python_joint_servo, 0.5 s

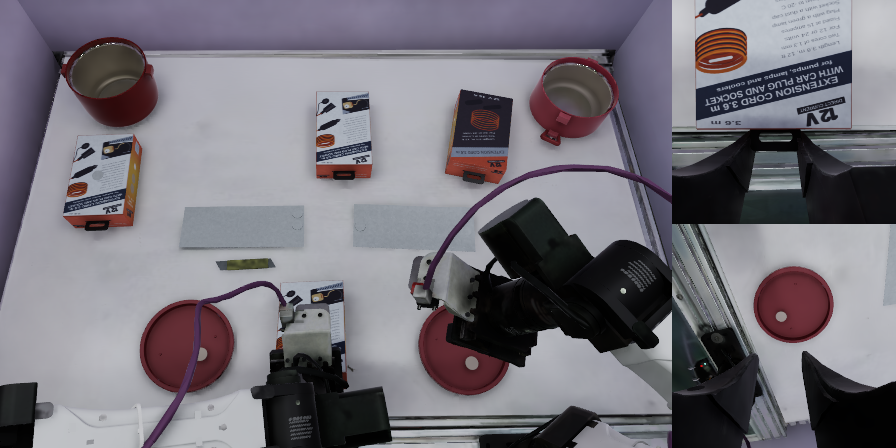R joints 36 65 70 -77 -14 -37, 147 -174 191, 8 35 -93, 97 -25 -1, 40. L joints -83 85 58 -55 -30 -82, 89 46 79, 50 -4 -87, 2 -100 5, 38. Camera -2 28 854, 42 -3 -91, -3 -100 2
right.servo_j([0.626, 1.142, 1.222, -1.352, -0.236, -0.648])
right.gripper.move(0.040)
left.servo_j([-1.445, 1.488, 1.005, -0.965, -0.525, -1.438])
left.gripper.move(0.038)

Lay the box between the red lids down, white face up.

right.servo_j([0.611, 1.142, 1.214, -1.340, -0.243, -0.659])
right.gripper.move(0.039)
left.servo_j([-1.538, 1.545, 0.720, -0.520, -0.865, -1.224])
left.gripper.move(0.032)
